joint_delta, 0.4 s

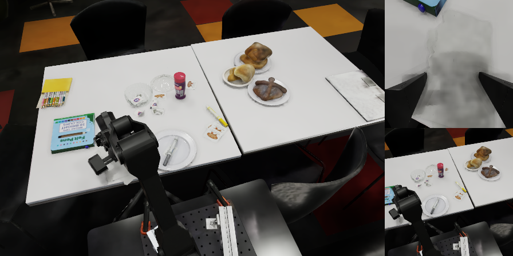R joints 24 122 67 -10 -4 -9, 403 194 17, 35 23 -91, 55 -83 0, 86. Camera -200 0 851, 64 -9 -76, -14 -99 0

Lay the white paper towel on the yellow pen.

R501509494501504498456
